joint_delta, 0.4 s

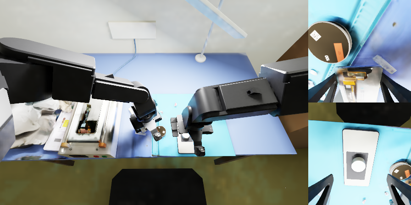R joints -61 26 104 -112 41 77 -6, 392 -107 69, 0 0 -100, -7 100 0, 91. L joints 65 -16 -112 85 10 -54 -31, 443 54 16, 2 -3 -100, -49 87 -3, 69. Torso joints 62. Base. Camera 221 25 587, 50 -1 -86, -1 -100 0

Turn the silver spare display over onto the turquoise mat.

R500500500500500500500501 L503494503510504502491489 B500500500
